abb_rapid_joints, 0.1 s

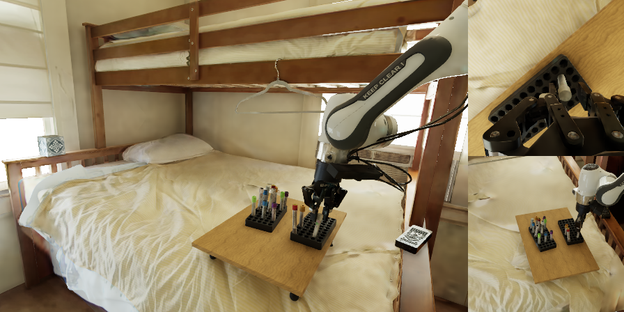R joints -24 0 16 -139 7 142 15, 496 -56 294, 6 7 -100, 47 88 9, 34. Camera 194 599 617, 69 -69 -22, -70 -71 3
MoveAbsJ [-23.5,-0.3,15.6,-138.8,6.6,142.3,15.0], vmax, fine, tool0;
g_MoveTo 34.0;

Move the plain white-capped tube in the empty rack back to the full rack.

MoveAbsJ [-23.5,-0.3,15.7,-138.9,6.6,142.1,15.4], vmax, fine, tool0;
g_MoveTo 30.2;
